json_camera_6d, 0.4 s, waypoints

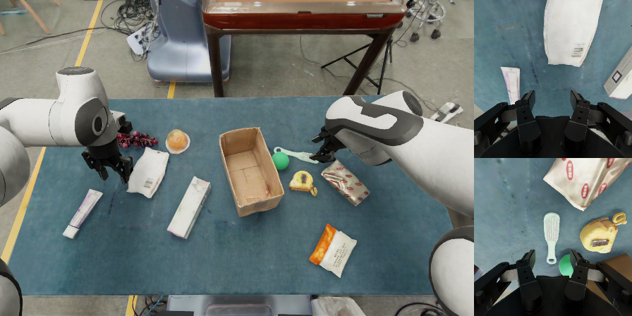R 261 -32 856, -40 27 88, -25 89 -39, 56. L -363 57 761, -7 74 67, 98 18 -9, 56. Camera 859, -1 -41 -91
{"right": {"position": [0.261, -0.032, 0.856], "rotation": [0.884, 0.374, 0.283, -0.251, 0.887, -0.388], "gripper": 0.056}, "left": {"position": [-0.363, 0.057, 0.761], "rotation": [0.190, -0.653, 0.733, 0.979, 0.182, -0.092], "gripper": 0.056}}

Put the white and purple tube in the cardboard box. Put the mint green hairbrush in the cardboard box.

{"right": {"position": [0.260, -0.032, 0.855], "rotation": [0.884, 0.373, 0.282, -0.250, 0.887, -0.389], "gripper": 0.056}, "left": {"position": [-0.497, 0.107, 0.769], "rotation": [0.321, -0.600, 0.732, 0.936, 0.317, -0.151], "gripper": 0.056}}
